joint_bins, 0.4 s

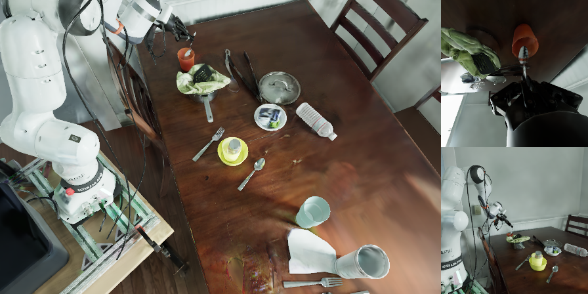R joints 29 27 -4 -110 -63 143 113, 660 209 170, 54 -37 -75, 57 82 0, 9. Camera 47 -571 1066, 33 32 -89, 71 -70 2

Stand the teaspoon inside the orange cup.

130 142 125 132 121 134 139 1
